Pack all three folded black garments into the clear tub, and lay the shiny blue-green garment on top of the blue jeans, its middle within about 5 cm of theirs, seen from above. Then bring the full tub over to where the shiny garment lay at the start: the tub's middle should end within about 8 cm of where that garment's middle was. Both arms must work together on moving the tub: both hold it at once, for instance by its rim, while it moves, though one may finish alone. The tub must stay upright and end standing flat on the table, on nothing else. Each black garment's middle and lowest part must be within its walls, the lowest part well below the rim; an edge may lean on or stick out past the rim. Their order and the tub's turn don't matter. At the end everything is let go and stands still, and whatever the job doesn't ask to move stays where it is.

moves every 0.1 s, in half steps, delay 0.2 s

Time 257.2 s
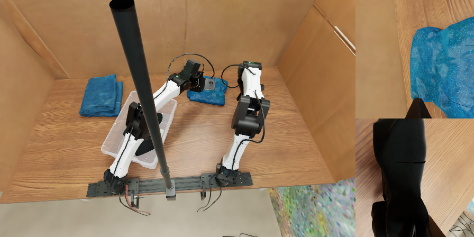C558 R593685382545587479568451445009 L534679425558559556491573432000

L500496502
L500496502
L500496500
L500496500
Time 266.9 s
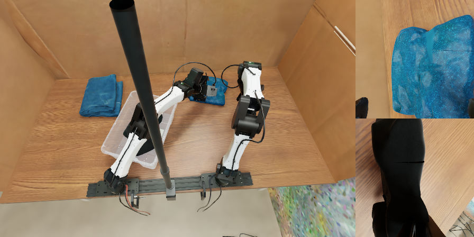C558 R593685382545587479568451445009 L539694426558562554492570429091

L498576496488496503500
L498568496490496503500
L498572496488496503500
L496578494486496505500
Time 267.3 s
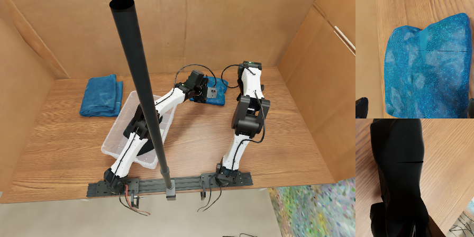C558 R593685382545587479568451445009 L540698426557562553492569428091

L496574494488496505500
L496562494490496505500
L496552494490496503500
L494550496492496504500
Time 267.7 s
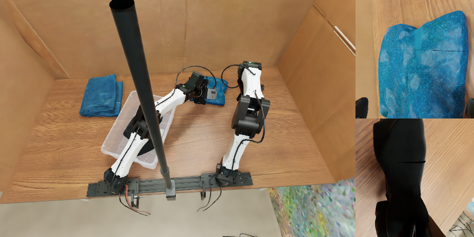C558 R593685382545587479568451445009 L540701425557564552492567427091

L494550496492496504500
L494550496492498504500
L494550496492498504500
L494538496492498504500
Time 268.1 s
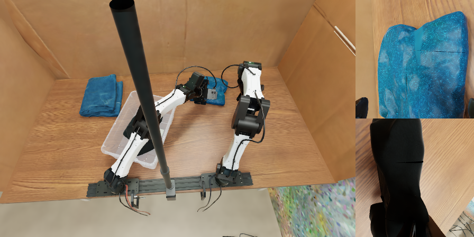C558 R593685382545587479568451445009 L540703425556564552492567426091

L496520498
hold
L498494500
L498494500
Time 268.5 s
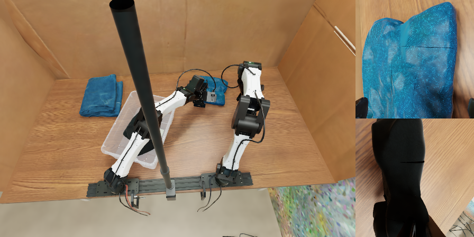C558 R593685382545587479568451445009 L539708425555567550492564424091

L498494502
L500492502
L500490502
L500490504
